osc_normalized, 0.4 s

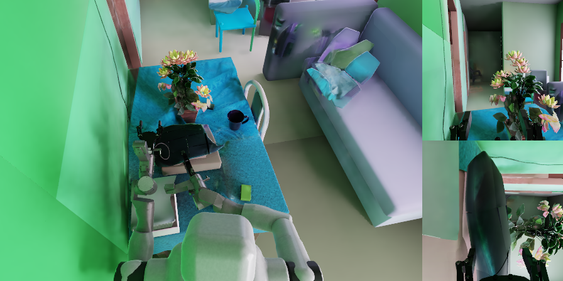R 554 142 152, 90 39 -20, 19 8 98, 69. L 579 267 391, 96 0 27, 0 -100 0, 70. Camera -91 20 1227, 57 -1 -82, 0 -100 1

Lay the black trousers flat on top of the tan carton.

[-0.220, -0.097, 0.059, 0.000, 0.000, 0.000, -0.99, 0.000, 0.000, 0.000, 0.000, 0.000, 0.000, -1.00]
